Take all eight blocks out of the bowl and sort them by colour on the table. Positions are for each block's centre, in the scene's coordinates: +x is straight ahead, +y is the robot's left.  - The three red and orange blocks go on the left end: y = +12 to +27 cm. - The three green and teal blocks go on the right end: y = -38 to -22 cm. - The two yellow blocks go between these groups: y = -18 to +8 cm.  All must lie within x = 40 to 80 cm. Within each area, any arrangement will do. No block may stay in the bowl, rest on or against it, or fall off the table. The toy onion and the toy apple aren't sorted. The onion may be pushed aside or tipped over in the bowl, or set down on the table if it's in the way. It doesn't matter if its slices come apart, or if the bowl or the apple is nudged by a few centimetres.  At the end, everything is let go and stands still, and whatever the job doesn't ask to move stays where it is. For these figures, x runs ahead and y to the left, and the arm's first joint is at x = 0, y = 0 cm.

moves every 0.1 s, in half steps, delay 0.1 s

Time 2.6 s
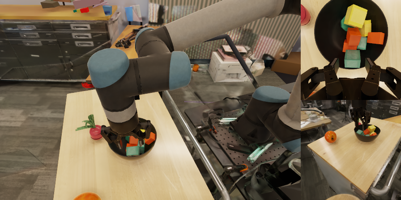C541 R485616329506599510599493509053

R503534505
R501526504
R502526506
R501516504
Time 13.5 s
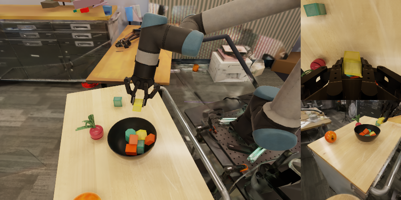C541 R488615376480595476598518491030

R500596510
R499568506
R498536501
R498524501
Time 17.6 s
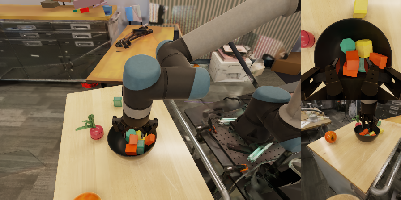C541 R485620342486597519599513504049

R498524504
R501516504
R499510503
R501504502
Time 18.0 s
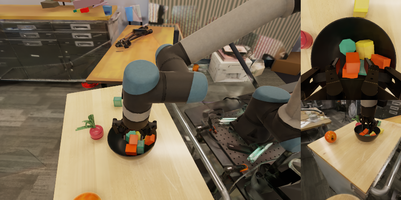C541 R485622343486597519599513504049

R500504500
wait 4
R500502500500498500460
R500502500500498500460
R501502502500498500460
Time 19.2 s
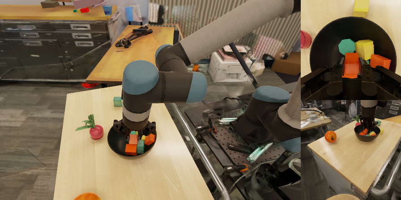C541 R485623343487597518599513505026

hold
hold
hold
hold
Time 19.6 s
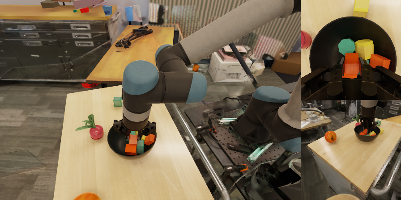C541 R485623343487597518599512505026

R500484500
R500470500
R506436494497500499490
R510412486493500500490
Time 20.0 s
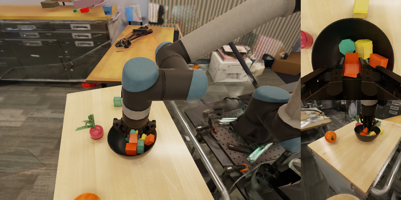C541 R486619343488598518599512505026

R534416458479500497490
R555438431468500492490
R575480411456500489490
R579506403451500488490
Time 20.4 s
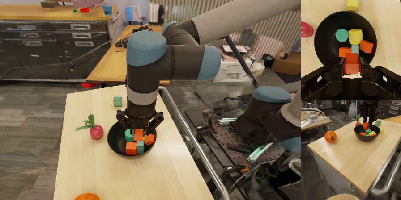C541 R494607332492600501600508503026

R582536404448502487490
R577546407448502487490
R564568423453502488490
R553584435459500489490
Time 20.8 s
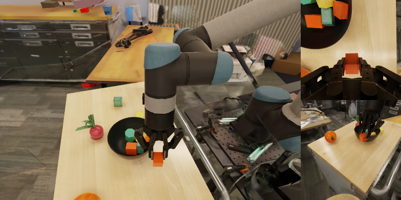C541 R510618314502594466600498501026

R530580463477500494490
R515566483489500498490
R501540497
R502528499
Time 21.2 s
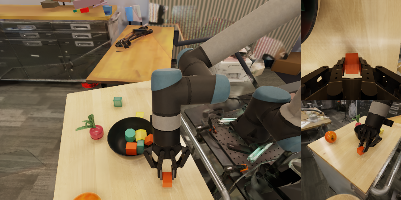C541 R513629311503591459600497501026

R500510500
R500506500
hold
hold
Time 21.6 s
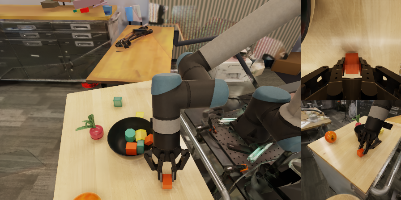C541 R513630311503591459600497501026

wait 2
R500500500500500500515
R500500500500500500515
R500500500500500500515
R500500500500500500507
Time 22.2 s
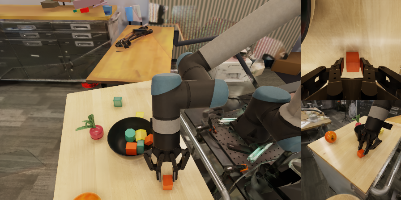C541 R513630311503591459600497501041

hold
hold
R501484504
R500468510
R489440527505488504500
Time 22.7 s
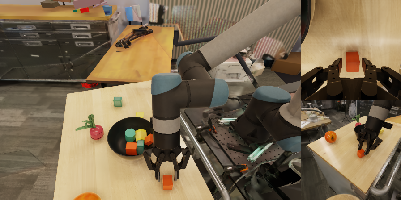C541 R513627312504591459600496502041

R482426541509474510500
R465430560520454518500
R457446568525444522500
R447466572530438526500
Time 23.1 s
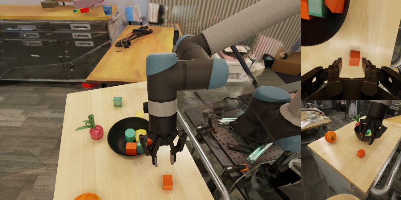C541 R508617321504595469597504525041

R449476571528436527500
R446488570530434526500
R445492569530434526500
R442498571530434526500
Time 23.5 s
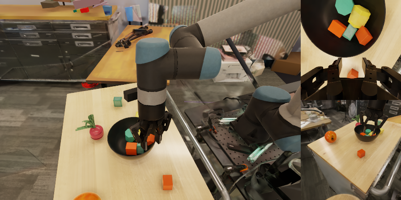C541 R498614333497599487577510563041

R440498572528436524500
R438502573526442521500
R440504572522450519500
R453510556513470513500
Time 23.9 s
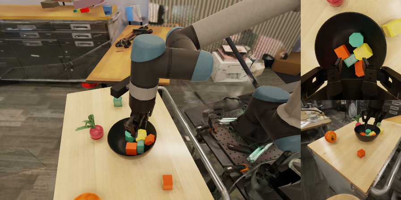C541 R486615348484599501544506590041

R468516538507484507500
R485512517
R494506509
hold
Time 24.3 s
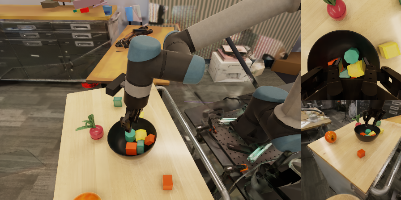C541 R483616351482598502540505592041

hold
hold
R497508499503504498512
R493516497506510498512
R491530497511518495510
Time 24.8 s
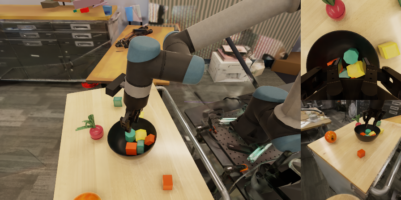C541 R483618351483598504542503591053

R489536495516524494500
R491536497514518495500
R492532498508510497500
R494524502
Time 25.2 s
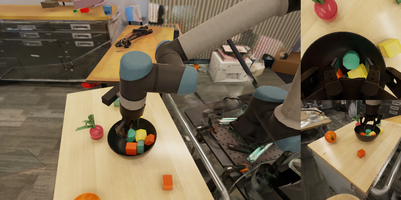C541 R481624351487598514552495585053

R496522501
R497518502
R498520501
R498512501
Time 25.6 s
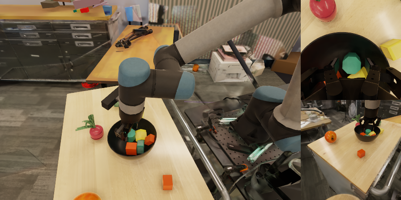C541 R481628352487598514552495585053

R500506500
hold
hold
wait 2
R500500500500500500460
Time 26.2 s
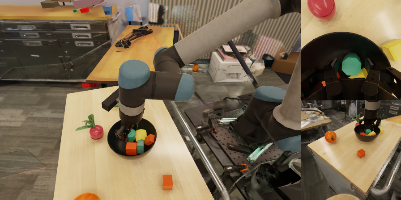C541 R481629352487598514552495585053

R500500500500500500460
R500500500500500500460
R500500500500500500464
R500500500500500500465
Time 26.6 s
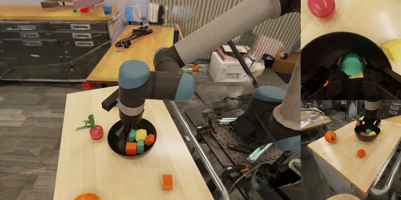C541 R481629352487598514552495585035

R500500500500500500465
R500488500
R500476500
R499440503
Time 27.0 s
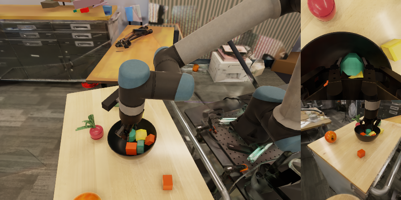C541 R481628352488598514552495585035

R499414506
R496396534497494499490
R496400558494490499490
R493438601492484496490
